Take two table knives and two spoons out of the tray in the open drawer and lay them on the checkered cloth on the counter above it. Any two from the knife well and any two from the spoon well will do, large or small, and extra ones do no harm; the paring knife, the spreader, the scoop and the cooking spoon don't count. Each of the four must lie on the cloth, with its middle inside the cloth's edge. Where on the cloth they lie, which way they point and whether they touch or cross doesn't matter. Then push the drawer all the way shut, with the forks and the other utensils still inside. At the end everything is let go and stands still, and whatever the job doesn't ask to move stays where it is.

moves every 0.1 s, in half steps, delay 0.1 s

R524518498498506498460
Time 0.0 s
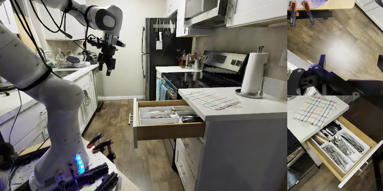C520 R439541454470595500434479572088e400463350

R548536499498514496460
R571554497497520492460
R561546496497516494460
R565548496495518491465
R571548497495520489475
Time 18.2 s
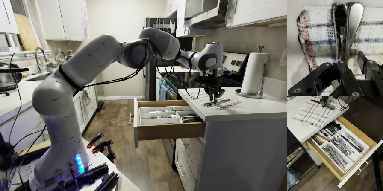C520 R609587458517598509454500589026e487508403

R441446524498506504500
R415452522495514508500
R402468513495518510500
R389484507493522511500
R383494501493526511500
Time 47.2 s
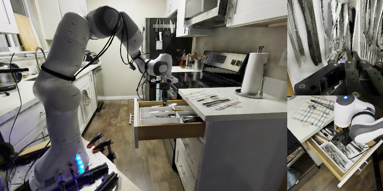C520 R534601479500600500503500600007e455479411

R485496488
R485500488
R487498491
R489496493
R492492495
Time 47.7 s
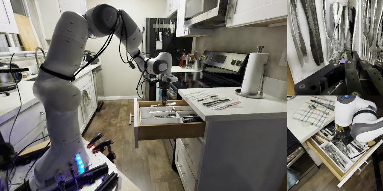C520 R533602478499600499503501600007e454478410

R496490498
R500492500
hold
hold
R502504502
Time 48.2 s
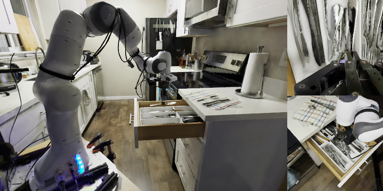C520 R532600477500600500503500600007e453476409

R502504502
R502504502
R504502502
R504502502
R502502502
R502502502
R502502502
R502502502
R502502502
R502502502
R502502502
R502502502
R520460500500498498494
R538418498500494496494
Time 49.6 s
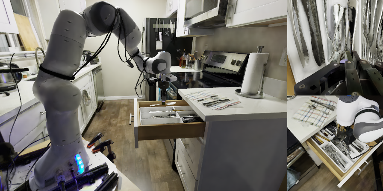C520 R533600477501600500503500600007e453476409

R553378493500490496494
R555354487500486498494
R570358481500482496494
R585372474500478496494
R593416473498476496494
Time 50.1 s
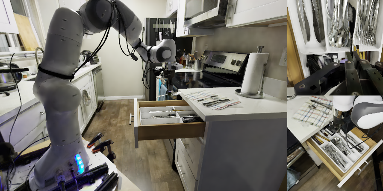C520 R546578477507600502497498600007e453474406

R595452475498476496494
R594480479498476496494
R567498488498480498494
R571506493498480498494
R579506494498480498494
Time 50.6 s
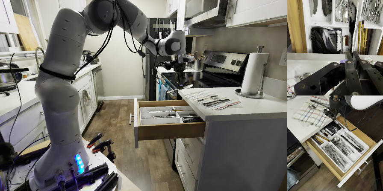C520 R561571473512599503487499599007e457476405

R593504493500478496494
R575502493500482498494
R579504494502482496494
R583504498502480496494
R595504497505478494494
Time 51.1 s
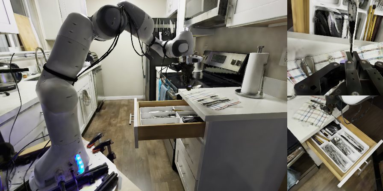C520 R575572470516599503479501598007e464482407

R576504501504482496494
R580506502506482497494
R586506504506482497494
R596504505508480497494
R578504508508482499494
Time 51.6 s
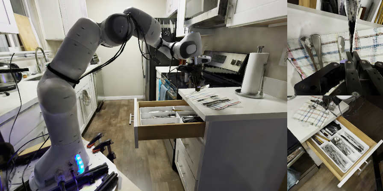C520 R590572467521598504471503596007e471489408

R580508506508480499494
R582510504508478497494
R588508503508476497494
R570508503508480499494
R554524505506486501494
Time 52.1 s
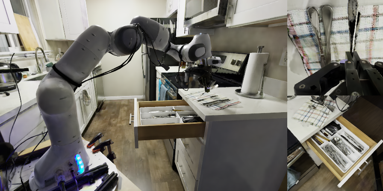C520 R605574465526596507462503592007e479499408

R537534510506490503494
R525538512506490505494
R515536512505492507494
R511530509507492507494
R507520507508492505494
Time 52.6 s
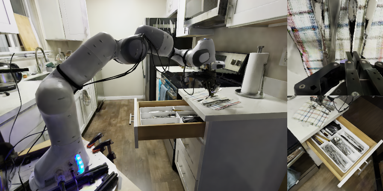C520 R609581466527596507461504592007e484507408

R503518506508494505494
R501520506508494505494
R501524506508494505494
R501528506508494505494
R501532506508494505494
R501534506508494505494
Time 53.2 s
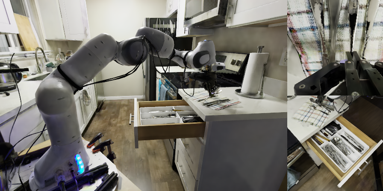C520 R610583466527596507460504592007e484508408

R500530504508494505516
R498524504507494507516
R498518504507494507515
R500510504508494505506
R501502506508494505500
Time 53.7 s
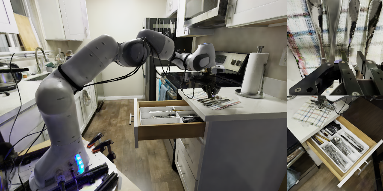C520 R610586466526596507460504592023e485510408

R501500506508494503500
R502500504506494503500
hold
hold
hold
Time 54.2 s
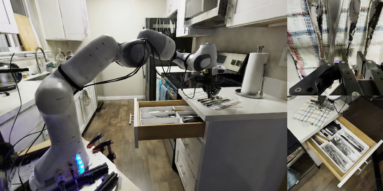C520 R610586466524596511458500591023e485510408

hold
hold
hold
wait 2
R486468497
R472436497
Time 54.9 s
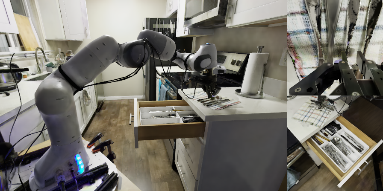C520 R610586467524596512457500590023e485509408

R440436496498504502508
R410446495498506504508
R389466489495508508505
R379488484495512506500
R376502478495514506500
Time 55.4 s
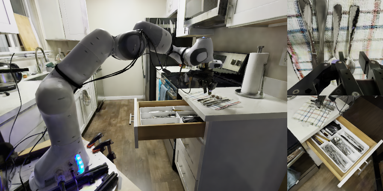C520 R601578470523596513457498590031e479499408

R372510473496514504500
R396508470494512503500
R395506468494514501500
R393504467494514501500
R384506469494514501500
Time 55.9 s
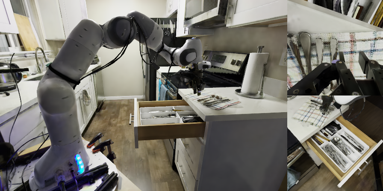C520 R585580471520597511462498592030e470488407

R402502470496512500500
R400502470496512500500
R396504470496512500500
R386506469494514499500
R406504471496512500500
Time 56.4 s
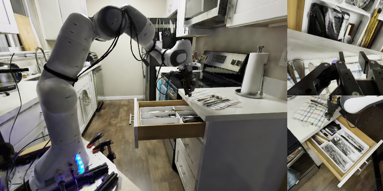C520 R570583471519598509466498594030e462480406

R402504472496512500500
R400504472496512500500
R390506471496512500500
R408502473496510498500
R406502473498510498500
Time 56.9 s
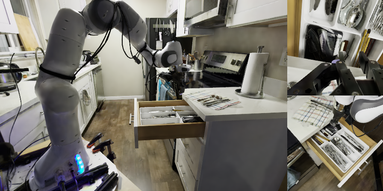C520 R555585472517598507470498595030e454474404

R402504472498512498500
R390506471498512500500
R410504473498510500500
R406504473498510500500
R404504473498512498500
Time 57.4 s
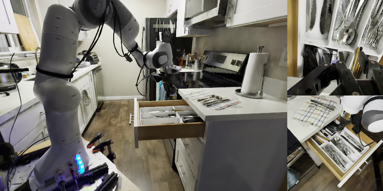C520 R540587472515599506474498597030e448470401

R392508473498512498500
R410504475498510498500
R406504477498510500500
R404504477498512500500
R394508478498512500500
